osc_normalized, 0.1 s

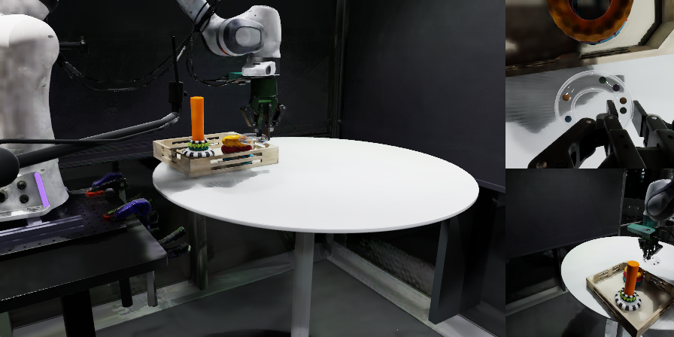R 612 31 103, -1 -1 -100, 99 -11 -1, 22. Camera -48 -1037 359, 49 83 -27, 86 -50 0

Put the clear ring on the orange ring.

[0.010, 0.121, 0.023, 0.000, 0.000, 0.000, 1.00]
